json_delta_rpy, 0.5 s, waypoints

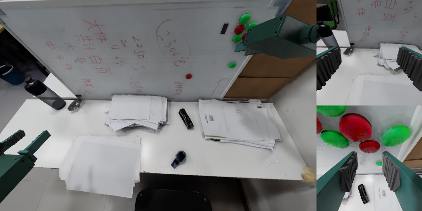R 662 -213 363, 70 23 -67, 1 -95 -31, 36. L 354 466 285, 92 0 -39, 1 -100 3, 80. Camera 257 55 634, 53 7 -85, 5 -100 -4

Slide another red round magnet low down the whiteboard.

{"right": {"position": {"x": 6.3, "y": 0.2, "z": -0.1}, "rotation": {"roll": 0.2, "pitch": 0.0, "yaw": -0.1}, "grip": 0.46}, "left": {"position": {"x": 0.0, "y": -0.1, "z": 0.0}}}
